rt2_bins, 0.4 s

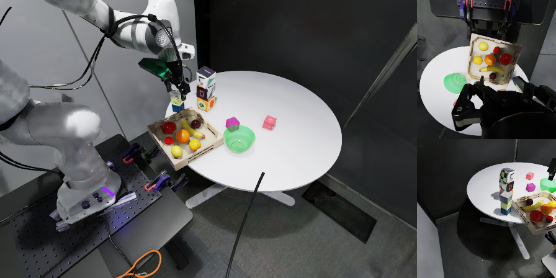R 423 45 270, 0 0 -100, -8 100 0, 88. Camera 55 -542 758, 46 48 -75, 73 -69 0

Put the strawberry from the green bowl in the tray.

0 128 128 128 128 128 128 0
